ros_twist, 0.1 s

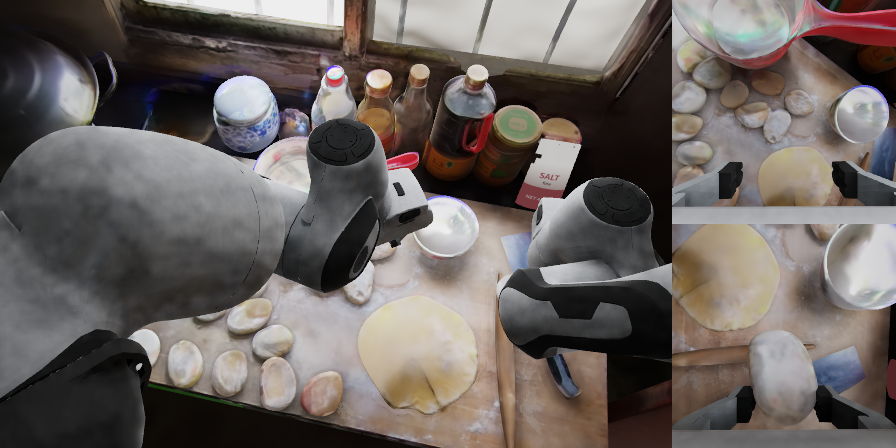R 425 -219 104, 1 -2 -100, 100 3 1, 48. L 411 46 157, 3 -13 -99, 52 -84 13, 76. Camera 85 23 889, 44 9 -89, 20 -98 0

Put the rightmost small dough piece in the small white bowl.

right_twist: {linear: {x: 0.144, y: 0.191, z: 0.014}, angular: {x: 0.01, y: 0.04, z: -0.03}}
right_gripper: {position: 0.048}
left_twist: {linear: {x: -0.127, y: 0.202, z: 0.105}, angular: {x: 0.16, y: 0.22, z: -0.68}}
left_gripper: {position: 0.078}
